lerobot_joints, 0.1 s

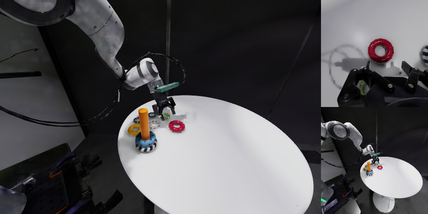R joints -2 41 9 -94 -47 123 -52, 671 -49 55, 2 -53 -85, -100 1 -3, 88. Camera 255 -416 428, 60 64 -48, 72 -69 -2
{"j1.pos": -2.5, "j2.pos": 41.3, "j3.pos": 9.1, "j4.pos": -94.4, "j5.pos": -47.2, "j6.pos": 123.2, "j7.pos": -52.2, "grip.pos": 100}

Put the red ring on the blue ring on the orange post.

{"j1.pos": -2.8, "j2.pos": 45.3, "j3.pos": 10.5, "j4.pos": -89.7, "j5.pos": -45.2, "j6.pos": 121.9, "j7.pos": -54.4, "grip.pos": 100}
